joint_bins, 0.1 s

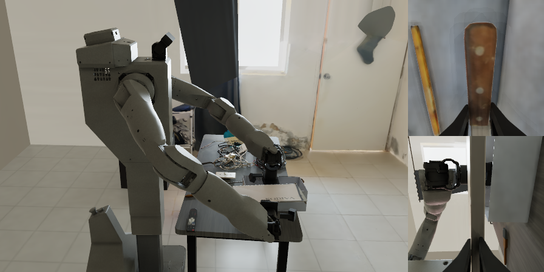R joints -55 -63 93 64 -105 -51 76, 560 -356 164, 14 99 -4, 0 -4 -100, 9. L joints 66 8 -94 -60 -30 -31 80, 619 -69 59, 0 19 -98, -3 98 19, 21. Torso joints -275. Base. Camera 292 -1654 931, 0 94 -34, 100 0 0

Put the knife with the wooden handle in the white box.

128 128 128 128 128 128 128 0 128 127 128 130 127 127 126 0 128 128 128 128
